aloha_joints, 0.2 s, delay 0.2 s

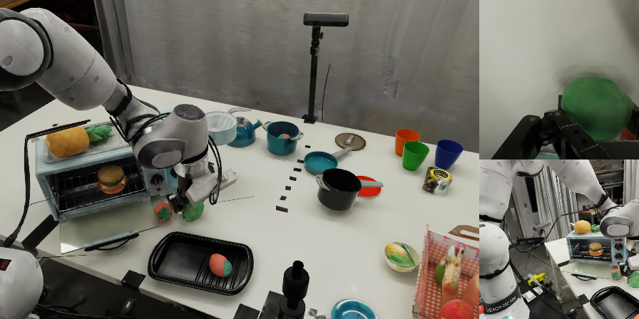R joints 14 27 -32 -128 42 149 -102, 512 -168 24, 7 9 -99, -78 62 0, 57. Camera -211 -453 783, 78 16 -60, 20 -98 0
[0.248, 0.470, -0.553, -2.240, 0.732, 2.603, -1.781, 0.64]

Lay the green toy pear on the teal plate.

[0.279, 0.417, -0.595, -2.255, 0.675, 2.574, -1.742, 0.18]
